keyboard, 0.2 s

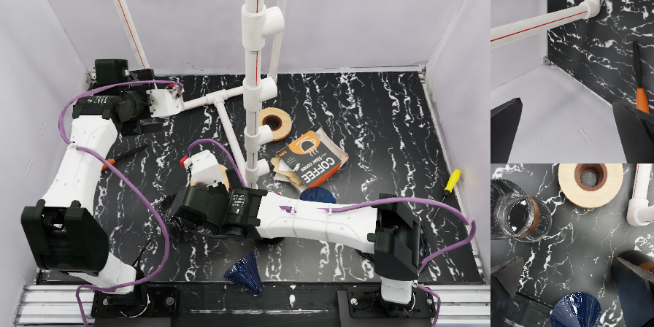R -95 800 355, -29 68 67, 91 -3 42, 90. L -290 725 600, 11 71 69, 13 68 -72, 91. Camera 976, -2 86 50, 100 2 0

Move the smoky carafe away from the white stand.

R> a24 f9 s3 k2 q1 l1 L> d1 r3 e1 j1
